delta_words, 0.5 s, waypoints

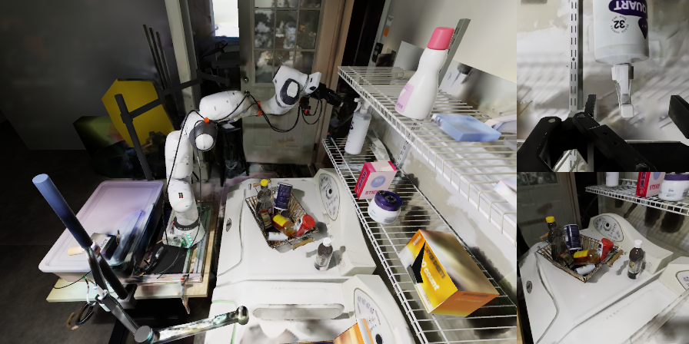R 392 438 1058, 93 37 -3, 3 0 100, 67. Camera 1004, 0 63 78, 100 0 0

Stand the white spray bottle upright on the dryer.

R right 71 down 21 ccw 1 tipright 1 close 1
